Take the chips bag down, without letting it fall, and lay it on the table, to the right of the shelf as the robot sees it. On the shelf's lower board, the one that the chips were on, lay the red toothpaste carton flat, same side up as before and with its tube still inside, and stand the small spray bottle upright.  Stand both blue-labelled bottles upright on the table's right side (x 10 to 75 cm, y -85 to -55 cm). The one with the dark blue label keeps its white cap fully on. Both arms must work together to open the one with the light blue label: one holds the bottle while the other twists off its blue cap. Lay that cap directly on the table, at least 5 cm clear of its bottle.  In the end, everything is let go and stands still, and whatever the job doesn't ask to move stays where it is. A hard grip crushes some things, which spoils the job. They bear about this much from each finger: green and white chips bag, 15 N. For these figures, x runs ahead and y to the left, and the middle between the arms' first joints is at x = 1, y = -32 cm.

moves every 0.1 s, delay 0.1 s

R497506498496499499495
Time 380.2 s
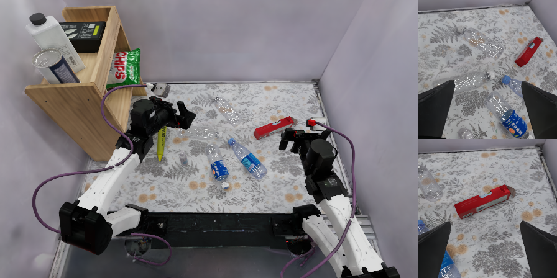C560 R575685361501522598600504498091 L473674374554527580583466455091

R495512496492497498495
R488522493485493495500
R482527491479490494500
R472530488472485491500
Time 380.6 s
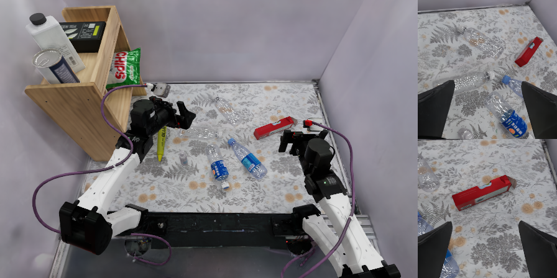C560 R574691360500532595600502499086 L473674374554527580583466455091

R465530486468481490500
R462532483464478489500
R461536480461477488500
R462536479460477487500
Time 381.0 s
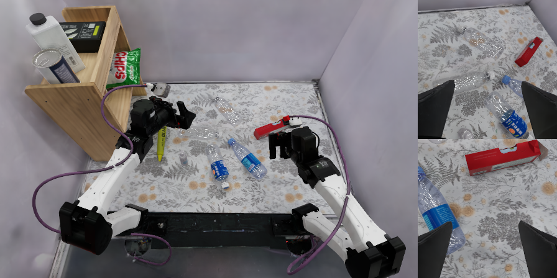C560 R563704357489562577598495518086 L473674374554527580583466455091

R461534478460477487500
R463532480462478488500
R464531482464479489500
R470527485469482491500
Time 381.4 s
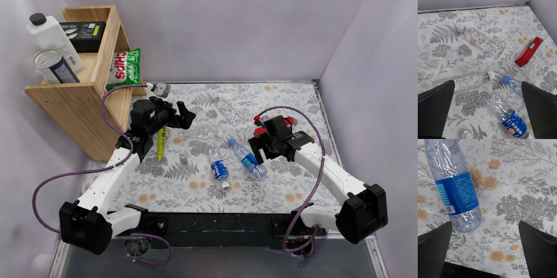C560 R550718352487590542591494542086 L473674374554527580583466455091

R474523487474485492500
R482512491483489495500
R486505496489492497500
R492498497495495499500
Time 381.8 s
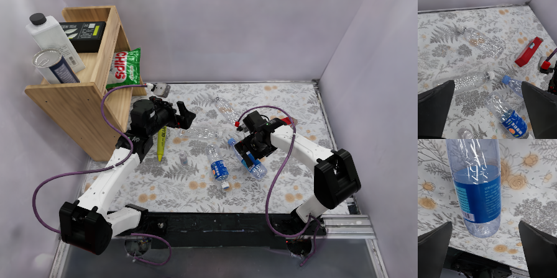C560 R543728349492598515584499554086 L473674374554527580583466455091

R495494498497497500500
R497492498498497501500
R498492498
R497492499
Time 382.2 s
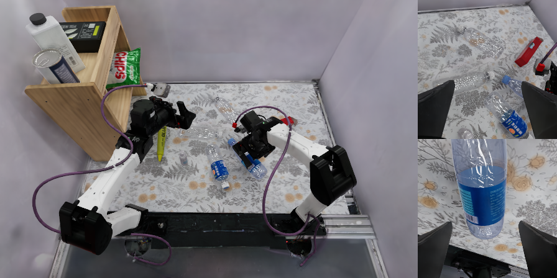C560 R542729349492599512583499556086 L473674374554527580583466455091

R497493499
R498494500
R499497499
R500499498
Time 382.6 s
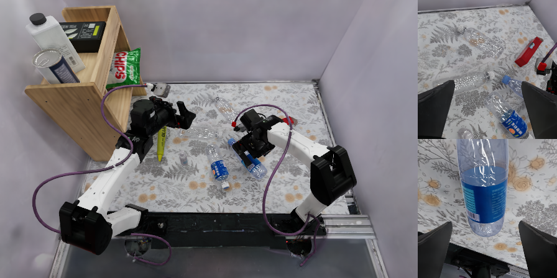C560 R541727349491599512582501557086 L473674374554527580583466455091

hold
hold
hold
hold
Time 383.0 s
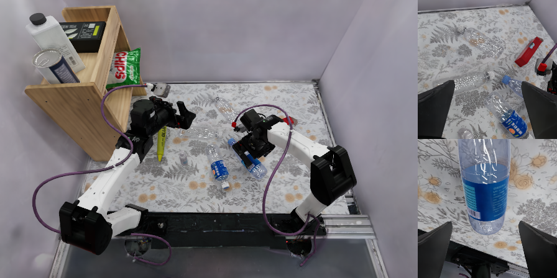C560 R541727349491599511582501558086 L473674374554527580583466455091

R498503503502500500500
R497505506
R495512508503500501500
R494519511504499502500
R494526511504499502500
R495533509503498501500
R497536505
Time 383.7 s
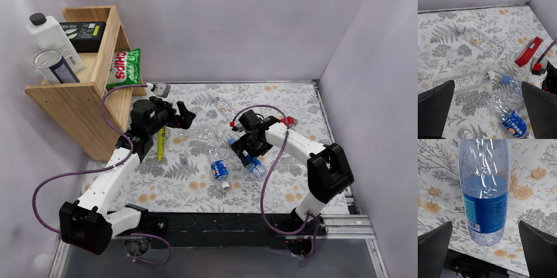C560 R539731351490599513581501558086 L473674374554527580583466455091

R497535505
R498530503501499500500
R499525502
R500519500500500500500
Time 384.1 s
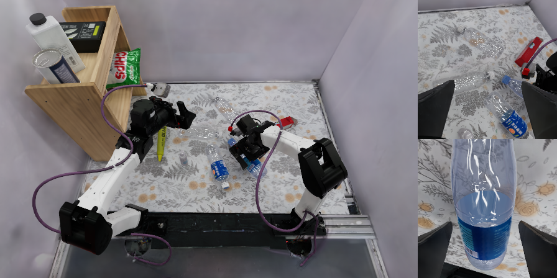C560 R538740352490599512580501559086 L473674374554527580583466455091

R502515497
R502510497
R503509496
R503508496
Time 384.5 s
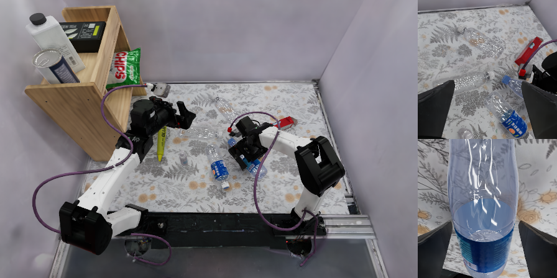C560 R538742353490599513580501559086 L473674374554527580583466455091

R503508495
R503507495
R503507495
R503506495
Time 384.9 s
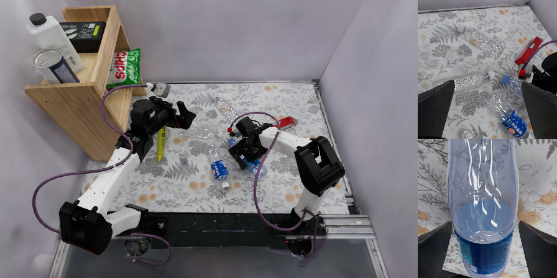C560 R538743353490599513580501559086 L473674374554527580583466455091

R501503498
hold
hold
hold
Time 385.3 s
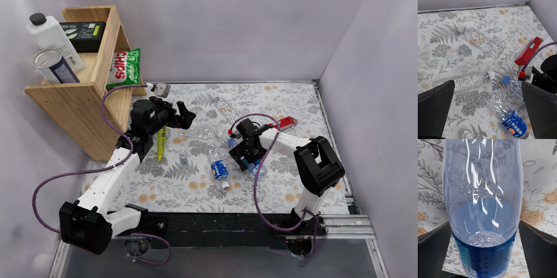C560 R539744352490599512580501559086 L473674374554527580583466455091

hold
hold
R500500500500500500460 L500500500500500500465
R500500499500500499460 L500500500500500500465
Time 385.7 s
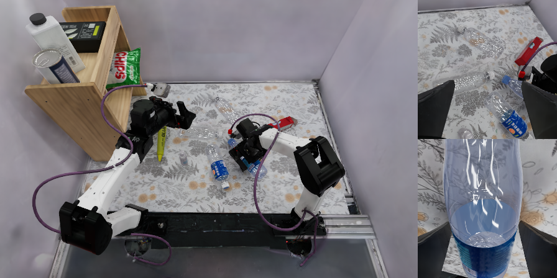C560 R539744352490599512580501559081 L473674374554527580583466455086

R500500500500500499460 L500500500500500500475
R501500500500500499460
R501500500500500500460
R501500500500500500460
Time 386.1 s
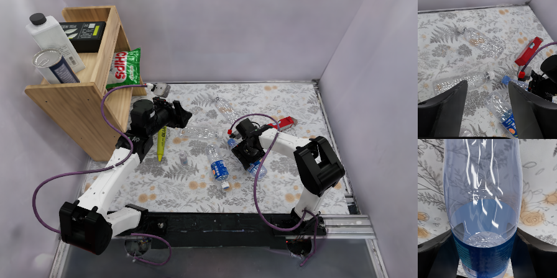C560 R538744352490599512580501560054 L473674374554527580583466455056

hold
R502497499499500499490 L502502497500502504500
R503494497 L504505494500504507500
R500483498500497502490 L510506486502510514500
R497472500502495504490 L516505480504515521500
R491459504510489512490 L525500472507522528500
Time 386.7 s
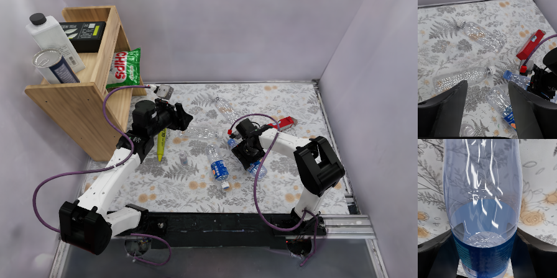C560 R539744351490599511580501560054 L475677371556532577583471452056

R482448512518484520490 L530492467510527533500
R477446514528477530490 L532488465512532537500
R477454512532473535490 L530491464513533540500
R481467507533472535490 L527496464513534541500
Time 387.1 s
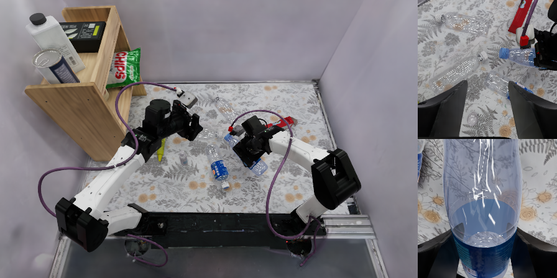C560 R535732351471593523570504571054 L487675361566544561570496428056

R479470508533471535490 L524499464514534541500
R475467509534471534490 L523499462514534540500
R473463508535472534490 L523498461515535539500
R471457505536472533490 L520498462514536539500
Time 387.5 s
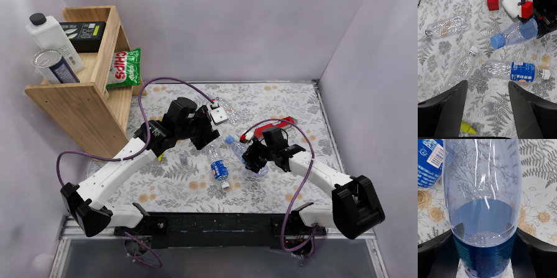C560 R533729349440573533552504585054 L499674349566562544536526410056

R471453501537471533490 L516498464513537540500
R475453497537471532490 L511498469513537540500
R480454493538472531490 L507497472512538540500
R487463491533475525490 L507499477511535536500
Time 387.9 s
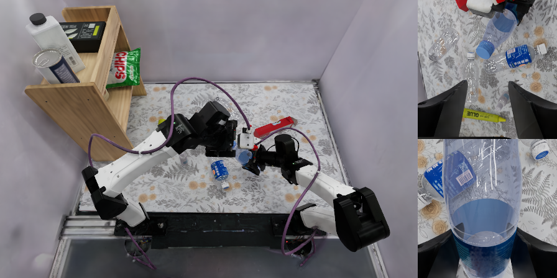C560 R528723347417545532533494594054 L510672338555578529489541410056

R491468490529479521490 L509500482511532532500
R494476493521484514490 L509507489509524524500
R497486494514489510490 L510512494507518518500
R498488497510493506490 L504512498504511511500
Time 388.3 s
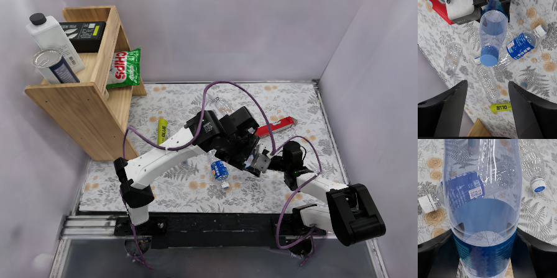C560 R526719344406523525521481596054 L519673333541589521452541422056

R499490499508495504490 L501508501503506506500
R499490500506497503490 L498501502502503503500
R500491500505498502490 L497499501502502502500
R500493500504498502490 L497499501
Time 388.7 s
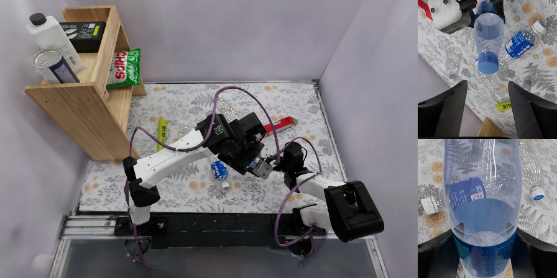C560 R525718344404520522518478596054 L521676332536591520444538426056

R501494500503498502490 L497499501
R501495500503499502490 L497499501
R500496500 L497499500
L498499500
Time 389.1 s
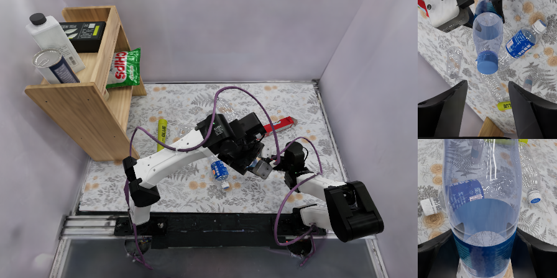C560 R526716344404517522517475595054 L521676332536591520444539427056

L498499500
L498499500
L498499500
hold
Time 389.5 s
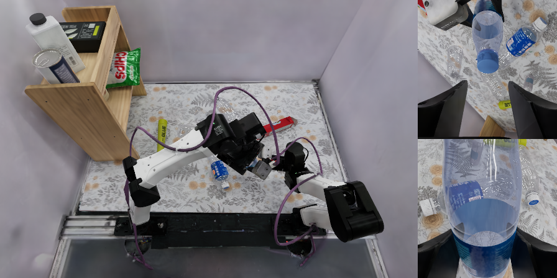C560 R526716344404517522517474595054 L520676332535591521443539428056

hold
L501498500
L501498500
L501498500
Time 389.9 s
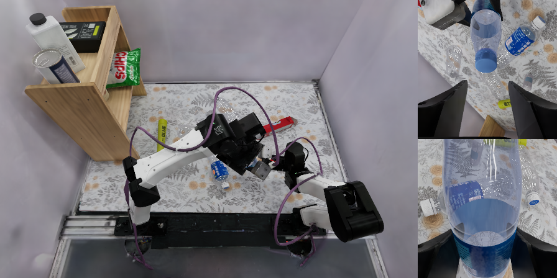C560 R526716344404517522517475595054 L520677332535592520442538428056

L501498500
hold
hold
hold
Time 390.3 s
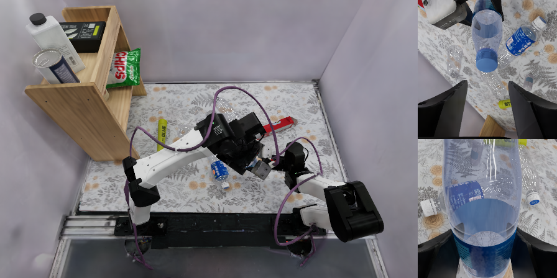C560 R526716344404517522517475595054 L520676332535591521443539428056

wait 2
L502503502
L505504503501499499500
L507509506
L510515508
L510523509
L509527509
